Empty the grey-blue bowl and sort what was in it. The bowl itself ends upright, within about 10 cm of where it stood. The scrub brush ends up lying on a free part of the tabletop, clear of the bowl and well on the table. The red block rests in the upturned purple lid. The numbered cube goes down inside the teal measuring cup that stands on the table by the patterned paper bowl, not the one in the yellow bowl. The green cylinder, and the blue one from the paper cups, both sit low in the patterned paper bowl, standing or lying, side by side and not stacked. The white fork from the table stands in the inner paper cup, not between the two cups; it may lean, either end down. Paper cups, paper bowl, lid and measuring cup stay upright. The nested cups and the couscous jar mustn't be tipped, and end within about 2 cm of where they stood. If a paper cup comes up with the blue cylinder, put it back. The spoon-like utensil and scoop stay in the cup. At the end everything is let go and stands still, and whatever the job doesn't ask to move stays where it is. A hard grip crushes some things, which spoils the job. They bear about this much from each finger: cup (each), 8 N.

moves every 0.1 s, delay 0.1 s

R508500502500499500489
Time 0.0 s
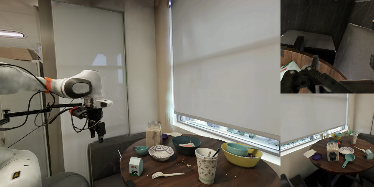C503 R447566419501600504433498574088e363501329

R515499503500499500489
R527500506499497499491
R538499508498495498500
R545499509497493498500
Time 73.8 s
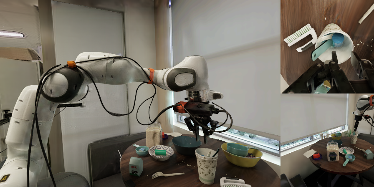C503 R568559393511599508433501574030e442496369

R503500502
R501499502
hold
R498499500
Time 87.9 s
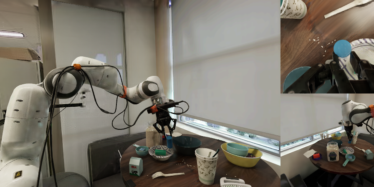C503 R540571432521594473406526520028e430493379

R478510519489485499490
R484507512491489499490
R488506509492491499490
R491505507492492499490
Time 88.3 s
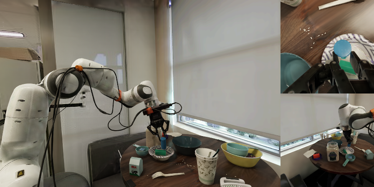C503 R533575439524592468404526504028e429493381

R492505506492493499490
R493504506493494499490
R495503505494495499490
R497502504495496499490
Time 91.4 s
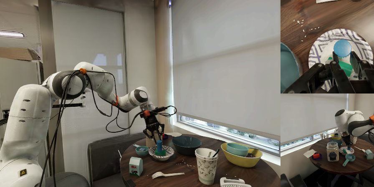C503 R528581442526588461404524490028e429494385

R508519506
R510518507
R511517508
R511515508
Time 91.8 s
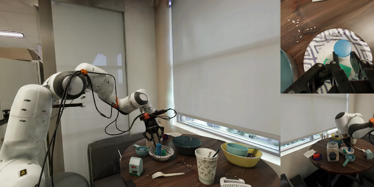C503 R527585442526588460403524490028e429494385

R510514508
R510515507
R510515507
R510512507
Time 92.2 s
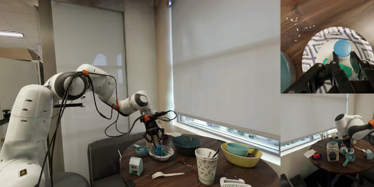C503 R527587442526588460403524490027e430495386

R510510507
R510508507502499498514
R510507507502499498511
R510506507502499498511
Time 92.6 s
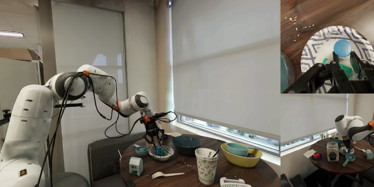C503 R527589442526588460403524490031e430495386

R509506507
R508506505
R506505503
R504503502
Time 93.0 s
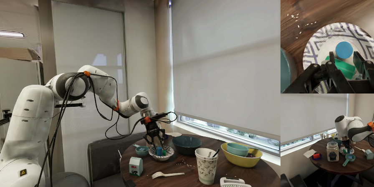C503 R529590443527588462404525490039e431495386

R503500501
R502498501
R502498501
R501498501
hold
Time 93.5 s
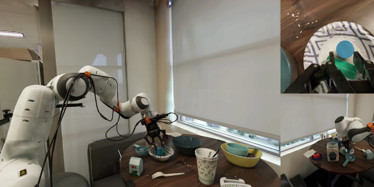C503 R530591443528588462404526490039e431496387

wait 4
R499489500
R498478500
R497470497501503501500
R493466493502507502500
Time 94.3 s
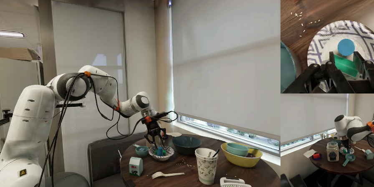C503 R531588445529588463404527491039e431495386

R491470483506513502500
R490477476510519502500
R492486470511523503489
R494493466512525503489
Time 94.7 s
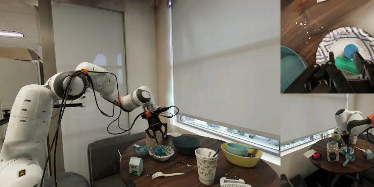C503 R532580441525590465404528504038e431494384

R496499467511526503492
R497503468511527503500
R497505471511527504500
R498505473511527504500
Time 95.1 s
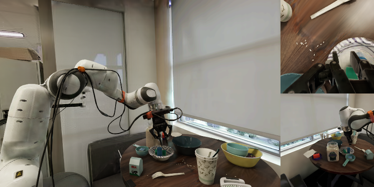C503 R535579432516594470408525531028e431493381

R499505475510527504500
R501505477510527504500
R502505478509527505500
R504506479509527505500
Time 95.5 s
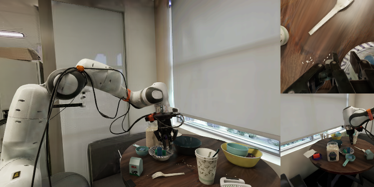C503 R538581424506597476420519556028e433494378

R506506480508528506500
R507507481507528507500
R507507481506528507500
R508507481505528508500
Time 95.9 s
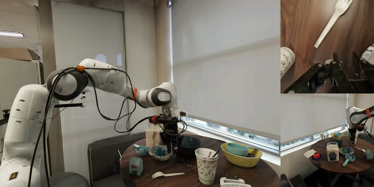C503 R541583417497599483438512577028e437495377

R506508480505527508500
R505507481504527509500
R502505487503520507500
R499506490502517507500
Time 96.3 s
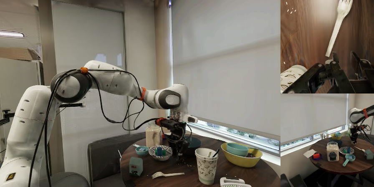C503 R544586409488599489460505592028e441497376

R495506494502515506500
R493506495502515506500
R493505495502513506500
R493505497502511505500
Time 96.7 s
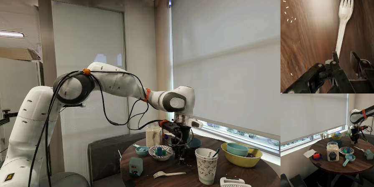C503 R545589406484598492474503596028e444498376

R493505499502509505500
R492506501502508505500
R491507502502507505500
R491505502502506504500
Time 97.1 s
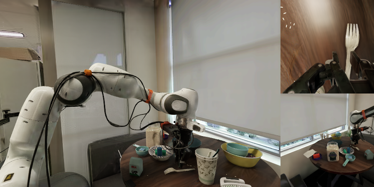C503 R545592404481598494481502598028e445499376

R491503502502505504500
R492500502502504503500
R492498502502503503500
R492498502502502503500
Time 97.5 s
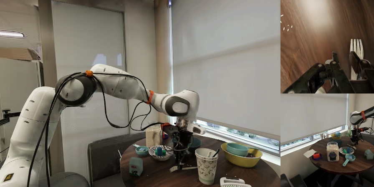C503 R545593404480598495484502599028e446500376

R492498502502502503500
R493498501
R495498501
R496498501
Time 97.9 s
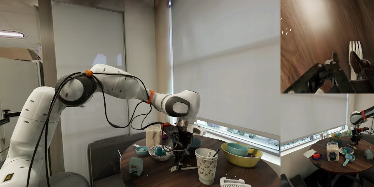C503 R543593405477597497486500599028e446500376

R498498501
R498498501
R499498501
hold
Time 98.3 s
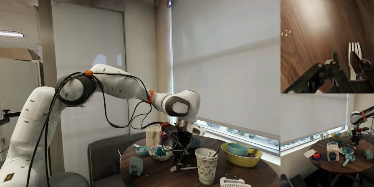C503 R543593405477597497487500599028e446500376

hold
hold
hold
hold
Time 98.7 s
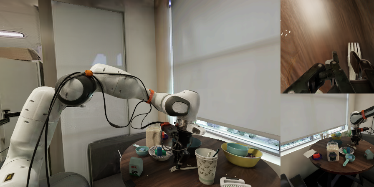C503 R543593405477597497486500599028e446499376

hold
hold
hold
R500500503500500495516
R500499506501500491516
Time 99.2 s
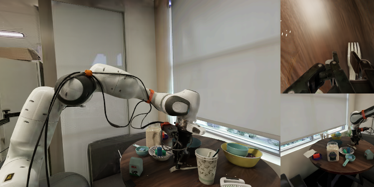C503 R543592405477597497486500599029e445499376

R501497511502500483513
R499497512502500477500
R496497507501500481500
R492498506501500481500
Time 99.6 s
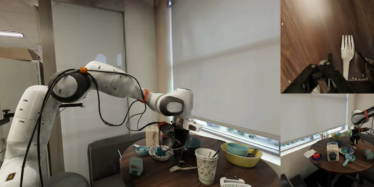C503 R545591409491600500486499599044e440496375

R493500505501500482500
R495502505501500481500
R495502504501500485500
R496504503501500487500
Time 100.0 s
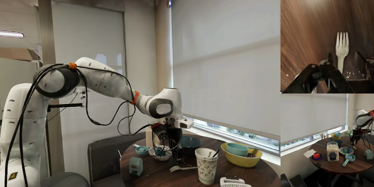C503 R544591411507600502486499599044e432491371

R498506503500500488500
R500508502500499488500
R499506502500499491500
R498504502500499494500
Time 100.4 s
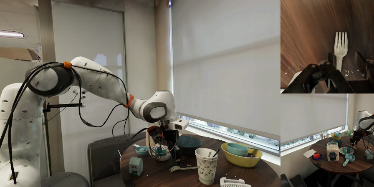C503 R544592412516599503487500599044e428490369

R499500501500499495500
R500499501500500496500
R500499501499500496500
R501499501499499496500
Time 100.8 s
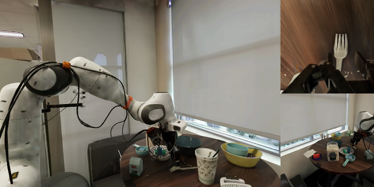C503 R544593412518598503487499599044e427489368

R500500501499499497500
hold
hold
hold
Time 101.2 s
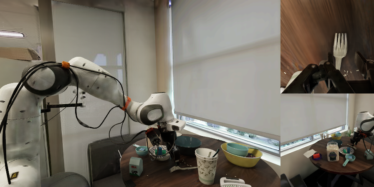C503 R544593413520598502486501599044e427489368

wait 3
R503502499
R504505499
R505506499
R505509499
R506512500500501499500
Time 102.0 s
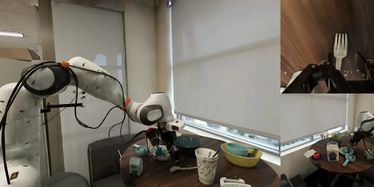C503 R544593412521598502486501599044e426489368

R507512500
R506514500
R506514500
R506513500
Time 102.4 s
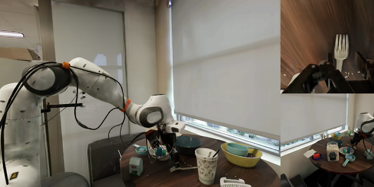C503 R544595412522598503487500599044e427489368

R506513500
R506514500
R505513500
R505513500
